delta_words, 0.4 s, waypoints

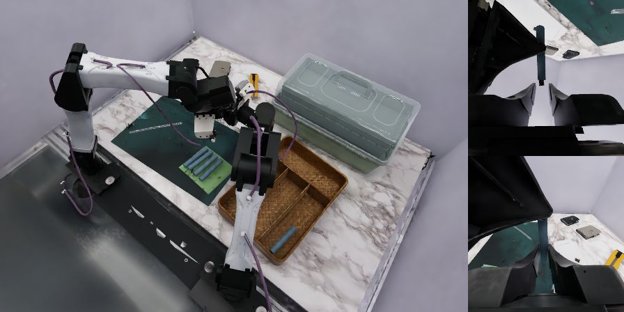R -48 692 619, -81 -11 58, 59 -2 81, 17. L -71 625 618, 17 75 64, -98 17 5, 27. Camera 831, 0 85 52, 100 0 0

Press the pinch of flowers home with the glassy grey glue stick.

R right 0 tipaway 0 close 8 L left 34 up 32 away 11 tipnear 6 ccw 6 tipright 6 open 1
